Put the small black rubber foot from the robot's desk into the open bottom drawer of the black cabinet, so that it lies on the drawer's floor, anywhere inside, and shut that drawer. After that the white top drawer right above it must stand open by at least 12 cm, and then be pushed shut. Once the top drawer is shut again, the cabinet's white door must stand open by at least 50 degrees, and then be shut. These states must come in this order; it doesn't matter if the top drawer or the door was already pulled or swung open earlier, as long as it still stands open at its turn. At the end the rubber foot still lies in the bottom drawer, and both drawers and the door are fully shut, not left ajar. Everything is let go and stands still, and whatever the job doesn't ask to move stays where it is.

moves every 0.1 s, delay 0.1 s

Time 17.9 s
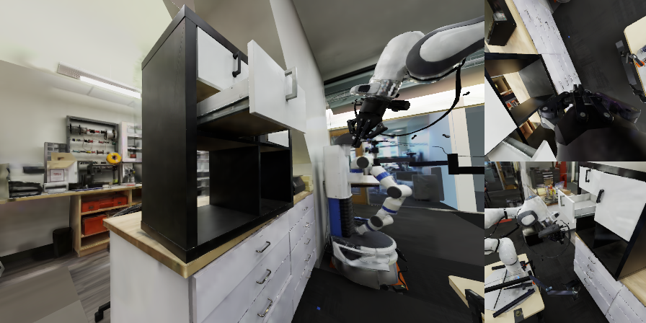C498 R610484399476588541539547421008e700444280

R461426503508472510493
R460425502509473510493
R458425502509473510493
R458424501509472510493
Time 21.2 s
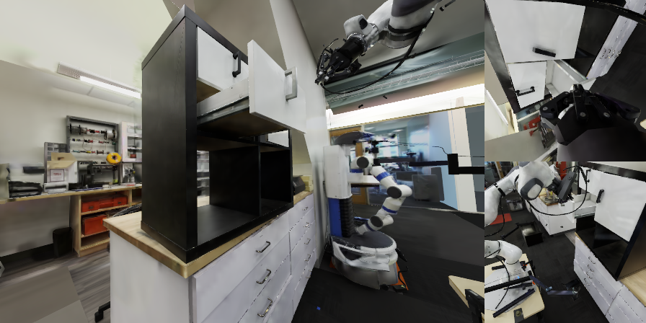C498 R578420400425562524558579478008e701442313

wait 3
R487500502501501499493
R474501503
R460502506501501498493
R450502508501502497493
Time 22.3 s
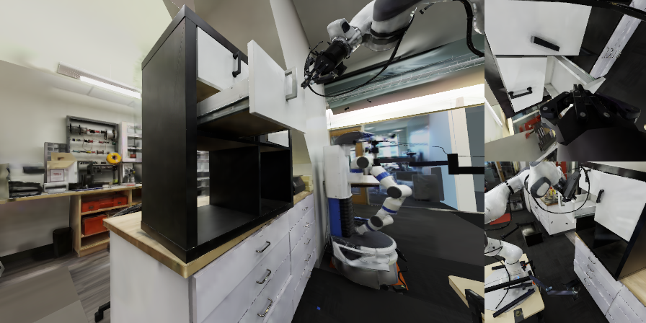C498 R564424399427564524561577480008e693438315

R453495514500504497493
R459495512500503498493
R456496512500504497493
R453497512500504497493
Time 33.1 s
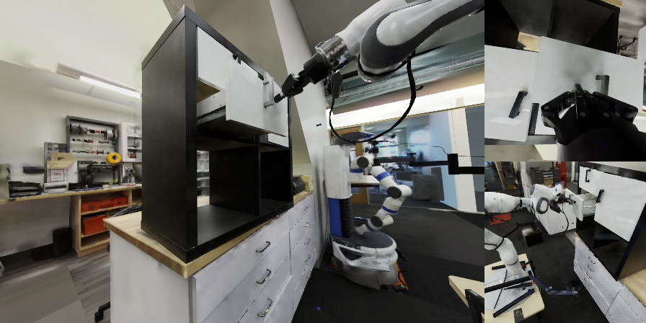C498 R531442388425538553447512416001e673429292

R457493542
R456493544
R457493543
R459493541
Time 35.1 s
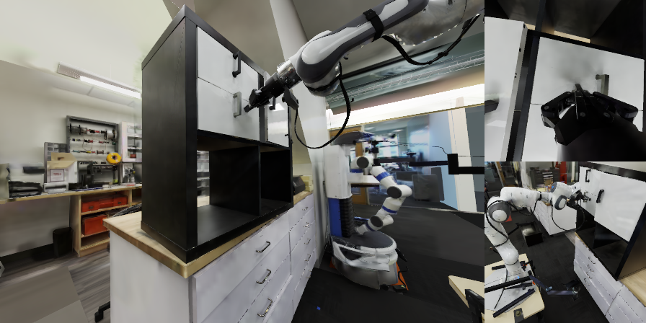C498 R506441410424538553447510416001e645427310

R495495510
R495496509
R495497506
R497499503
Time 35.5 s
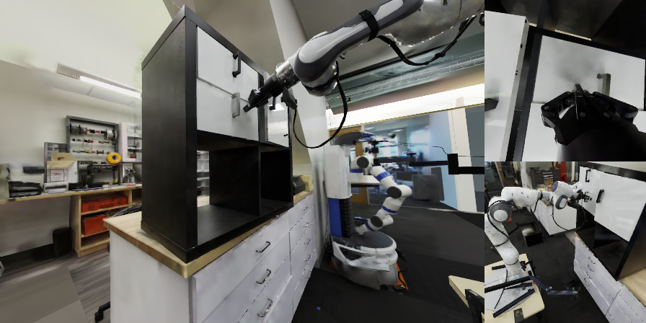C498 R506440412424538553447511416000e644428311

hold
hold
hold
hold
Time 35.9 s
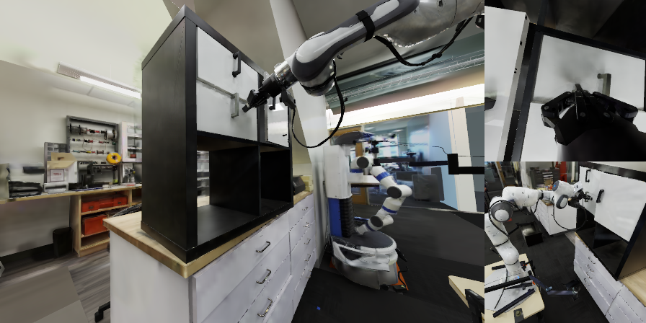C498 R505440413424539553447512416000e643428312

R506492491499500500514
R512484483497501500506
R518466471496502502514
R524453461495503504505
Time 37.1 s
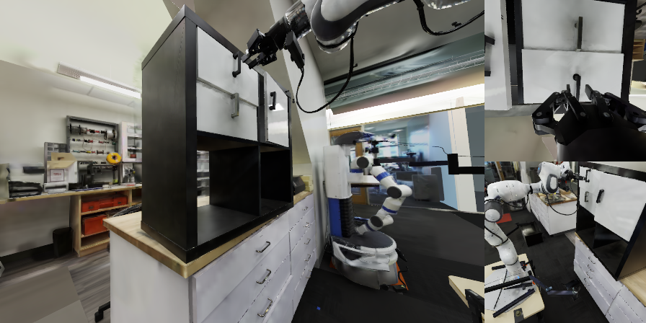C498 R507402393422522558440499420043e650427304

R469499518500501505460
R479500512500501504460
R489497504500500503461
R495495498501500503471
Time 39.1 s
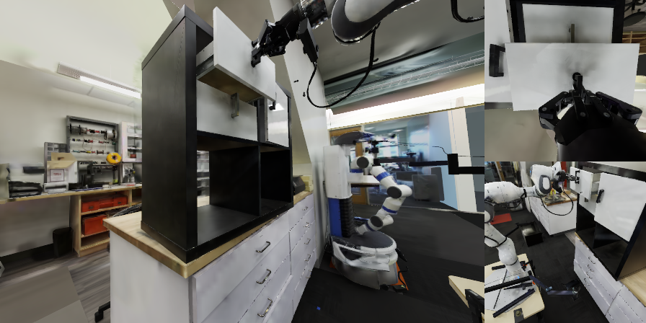C498 R516402383422518560439496421012e660427294

R530498473
R527498477
R524498479
R522498480
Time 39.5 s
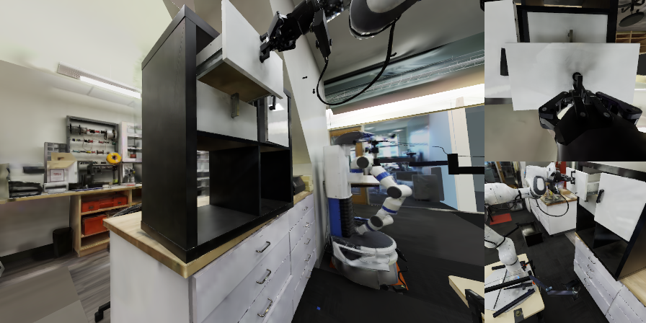C498 R522402378422517560438496421012e666428289

R521498482
R517498485
R514498487
R512497489
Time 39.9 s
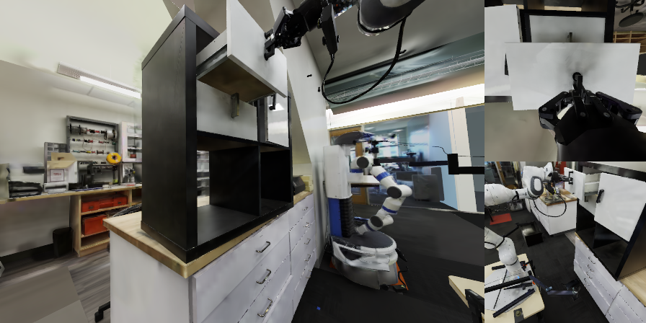C498 R525402375422517560438496421012e670429287

R508497493499499499519
R505497495499499499519
R502497497499499499519
R501502500499499498510
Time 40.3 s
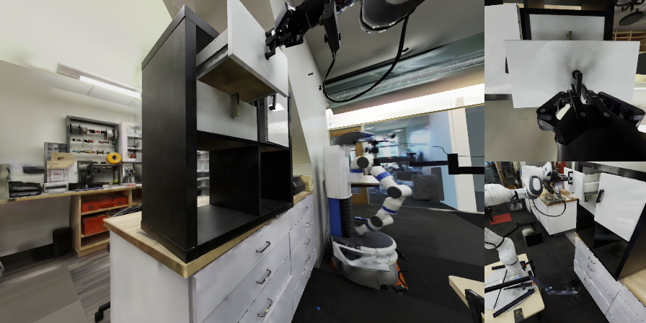C498 R526400374422516560439496421026e670430286

R499508501498499498500
R498511501498499497500
R498511501498499497500
R498511501498499497500
R498511501498499497500
R499510501498499497500
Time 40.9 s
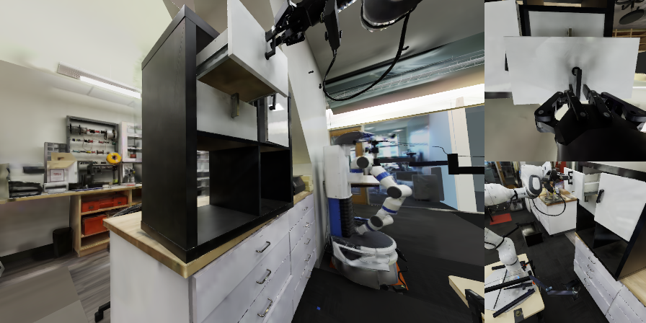C498 R526399374422515560439496421031e671430286

R500508501
R501505500
R501503500
R501502499
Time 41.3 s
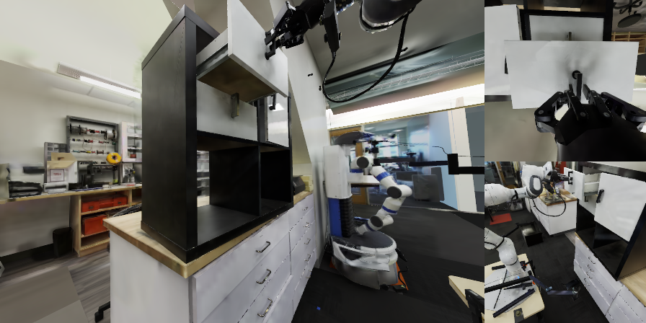C498 R526401374422518559439496421031e671430287

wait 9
R496500504
R491500508
R481500517
R471499526
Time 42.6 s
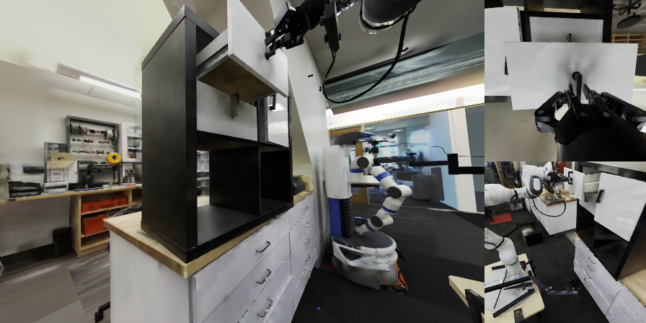C498 R526402374422519559439496421031e670429288

R462497534
R454496541
R460496536
R457496538
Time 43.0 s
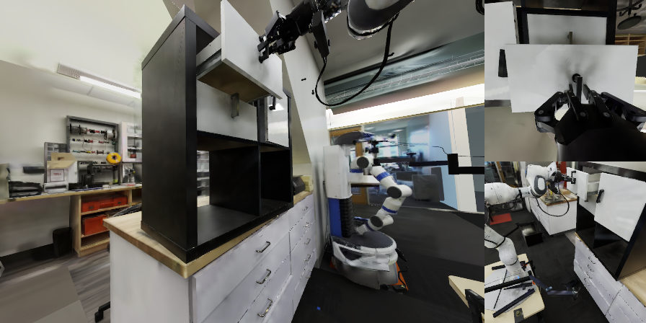C498 R520403380422520559439496421031e665428292

R456495538
R464494531
R463494532
R464494531
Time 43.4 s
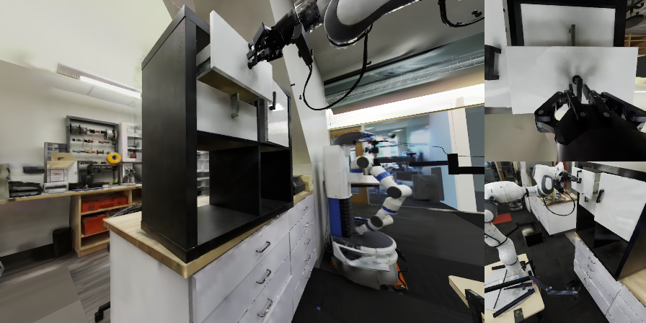C498 R511404387422520559439496421031e656427298

R465494530
R471494525
R473495523
R476495521
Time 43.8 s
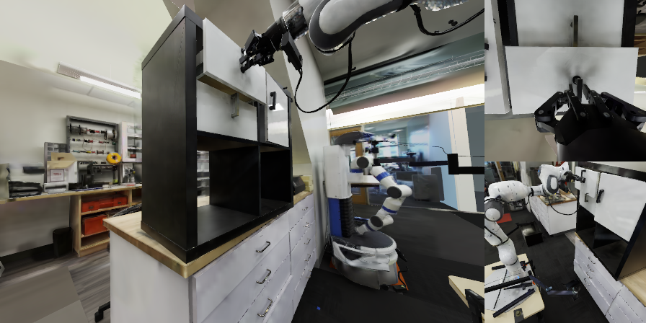C498 R505404392422520559439496421031e649427303

R477495519
R479495518
R482495515
R483495515
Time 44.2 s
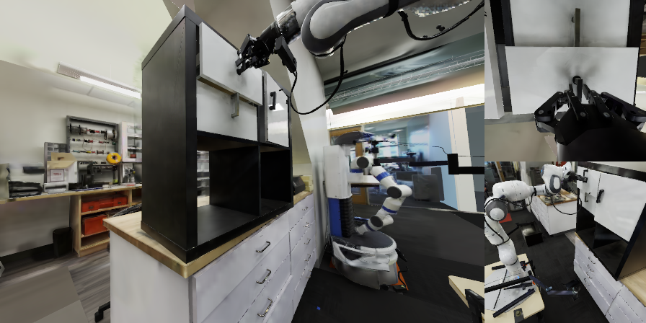C498 R502404395422520559439496421031e646427306

R483495514
R483495515
R482495515
R484495514
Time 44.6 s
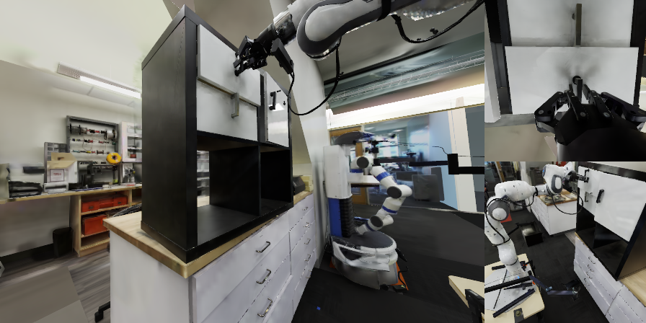C498 R500404397422520559439496421031e644427307

R486495512
R488495510
R489495509
R490495508
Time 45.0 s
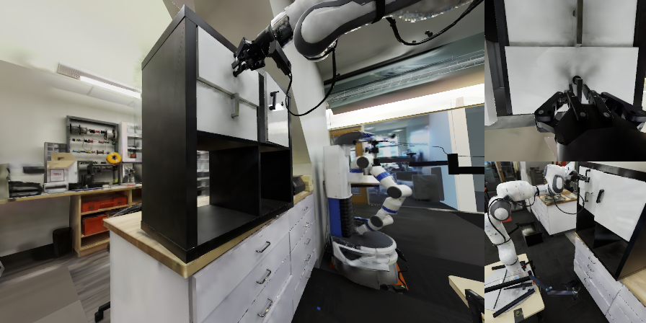C498 R498404398422520559439496421031e642428309

R491496507
R494496505
R496497503
R499497501
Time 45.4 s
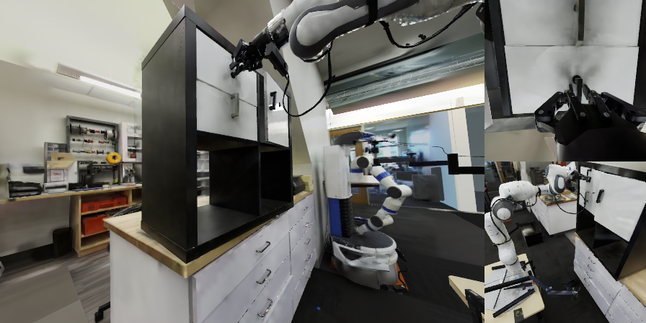C498 R496403400422519559439496421031e640428310

R501498500
hold
hold
hold
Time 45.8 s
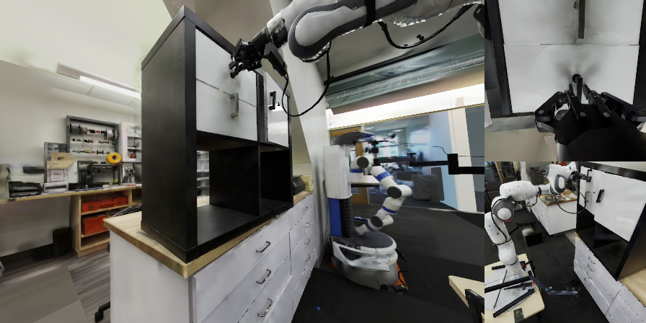C498 R495402400422518559439496421031e639428311

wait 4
R501501500
R501501500
R510500492500500500511
R518498485500500500511
R529498476500501500521
R539500468499501499513
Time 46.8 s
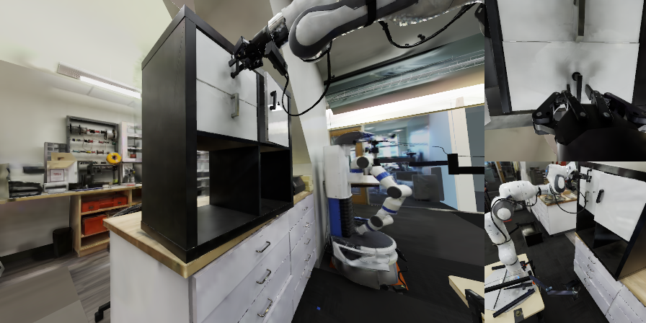C498 R496401400421517559440496420042e639428311

R543502465499502499512
R550508473497503499500
R555515482496504500500
R554520491495504501500
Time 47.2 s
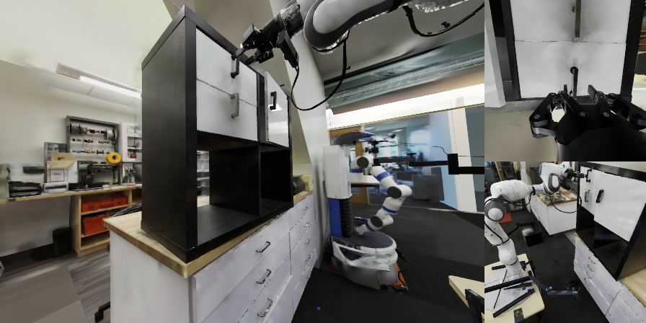C498 R505398393421516560439497421055e648427303

R553523503494504502494
R551525511493503503494
R548525516493503503500
R546525518493502502500
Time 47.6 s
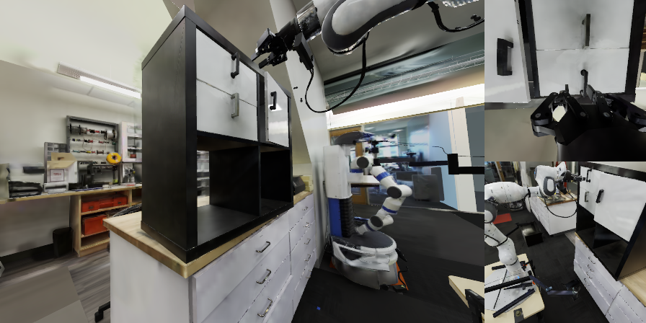C498 R519401396424516563436494424049e657427298

R543524518494501502500
R541523517494500502500
R540523518494500501494
R539522518493500501494
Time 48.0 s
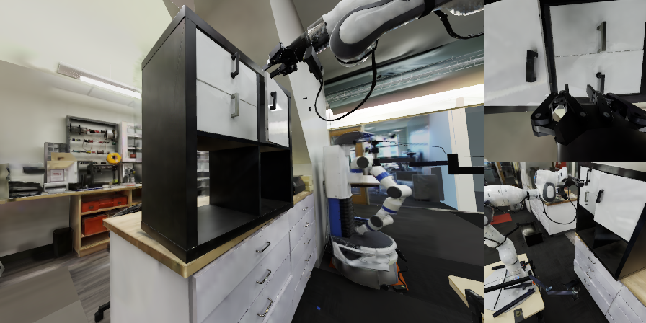C498 R531406406426516565433490426048e663427299

R538521518493499501500
R537519518491498499500
R537519519490498497500
R536519519488497495500
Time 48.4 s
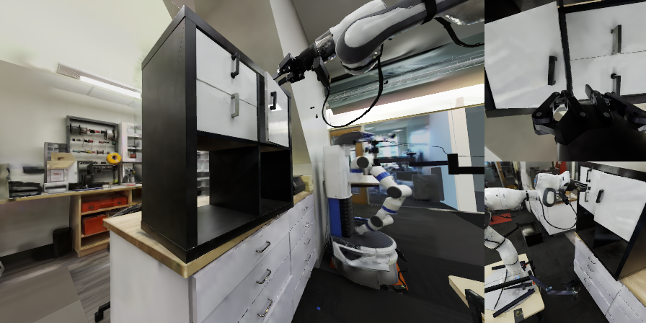C498 R541409414427518566432486428043e668428301

R527518520487496493500
R517515519487496493500
R508512518488496493500
R501510515490496494500
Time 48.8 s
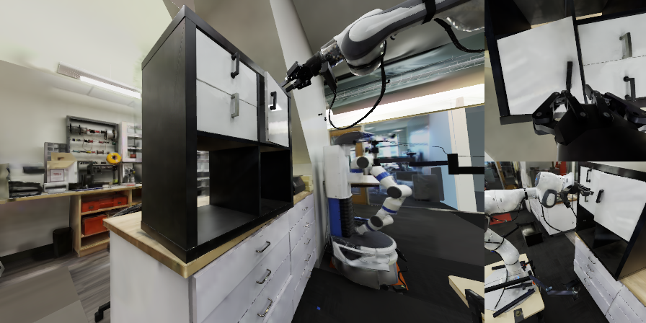C498 R552413423428529563431483429043e674429305

R497509510492496495500
R492509508494497497500
R489510506495498498500
R488511505495498498500
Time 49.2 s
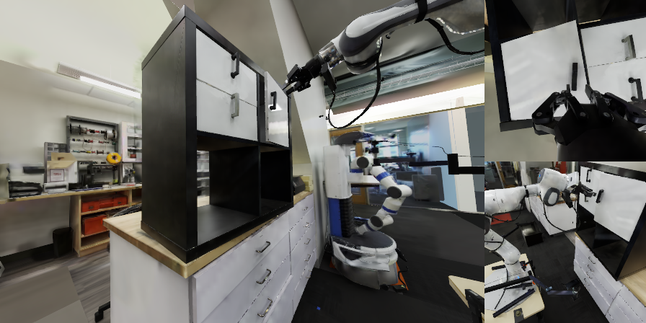C498 R553414427428534560432482429043e674429308

R488511505495498498500
R488510505496498498500
R489510505496498498500
R490509504496498499500
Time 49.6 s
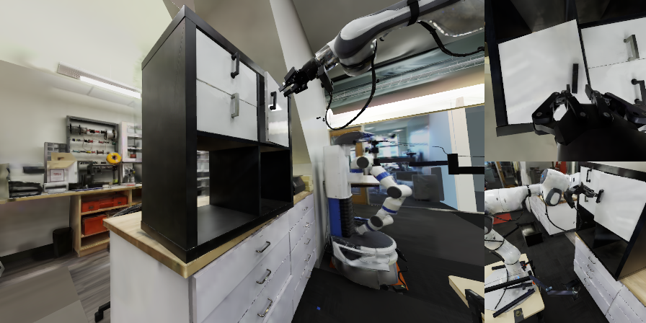C498 R551415429428535560432482429043e671429310

R492508502496499499500
R495507501496499499500
R496506499496499499500
R497506499496499499500
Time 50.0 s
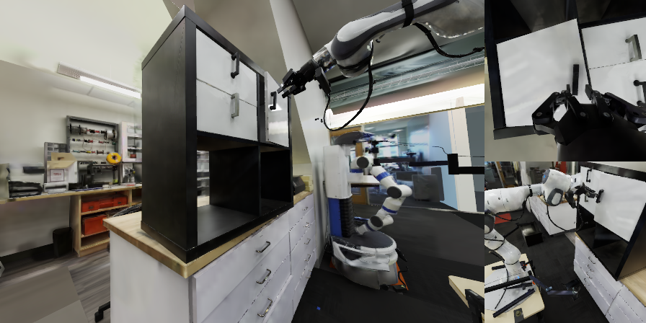C498 R549416430428535560432482429043e670429311

R497506499496498499500
R497506499496498499500
R497505499497499499500
R498503499
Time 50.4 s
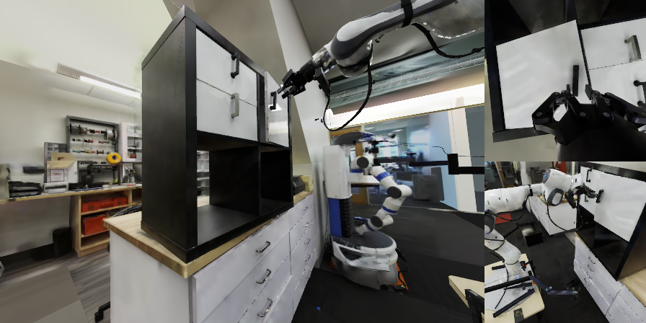C498 R549417430428536559433481429043e670429311

R499502499
hold
hold
hold
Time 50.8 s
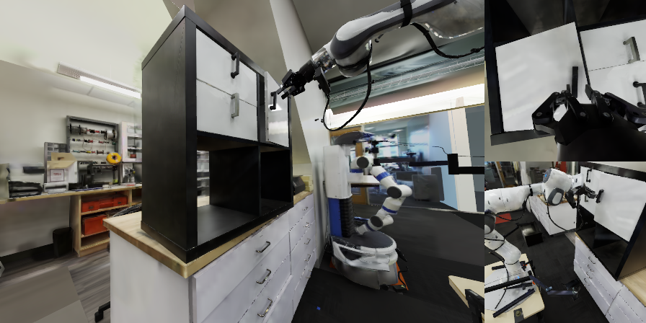C498 R549417430428538558433480428043e669429312

hold
R493505505
R486510511
R480514517500499501500
R476515521
R482509517
R488503512503501501500
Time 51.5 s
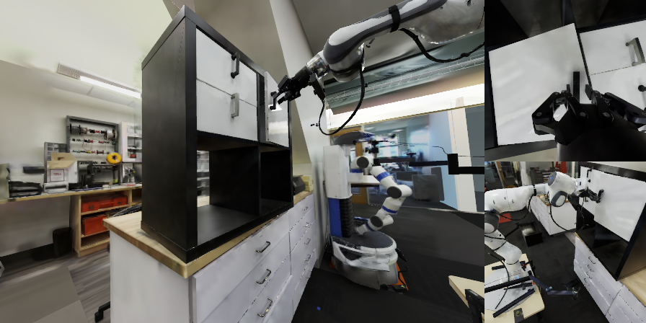C498 R544422434427539556434478428043e666428314

R495498507503501501500
R499496505
R501496504
R502497503
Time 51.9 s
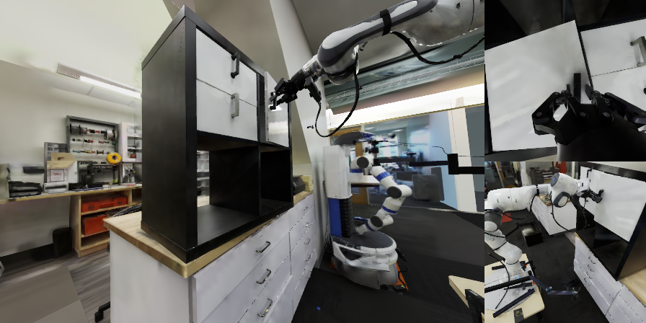C498 R541423435427539556434479428043e662428316

R500499503502500501460
R498501502501500500460
R498502501500500500461
R498502501500500500470
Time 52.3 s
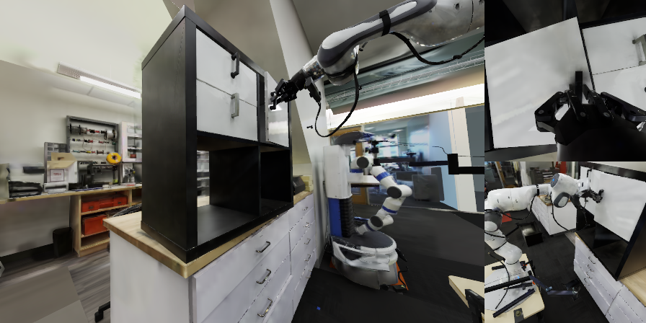C498 R542422436427537557434479428025e662428316

R499501501500500500480
R499501501500500500481
R499501501500501500481
R499501501500501500481
